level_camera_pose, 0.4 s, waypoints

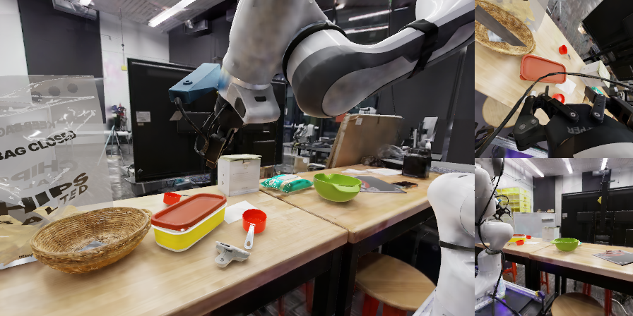R -42 83 516, -26 76 59, 33 -51 80, 88. Camera 323, 1 18 98, 100 -3 0
R490521379474576559533449580088

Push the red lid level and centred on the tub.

R481540371494597525560483578088
